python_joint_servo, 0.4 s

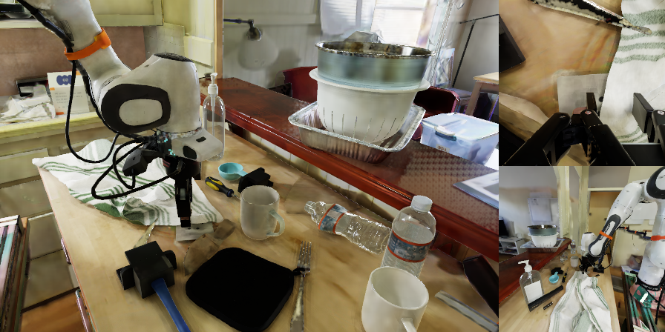R joints -6 5 6 -151 -2 158 19, 434 6 30, 1 0 -100, 29 96 0, 41. Camera 279 -601 473, 40 80 -45, 90 -44 4
arm.servo_j([-0.105, 0.084, 0.112, -2.632, -0.030, 2.751, 0.323])
arm.gripper.move(0.041)

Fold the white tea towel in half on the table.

arm.servo_j([-0.104, 0.097, 0.112, -2.636, -0.036, 2.768, 0.328])
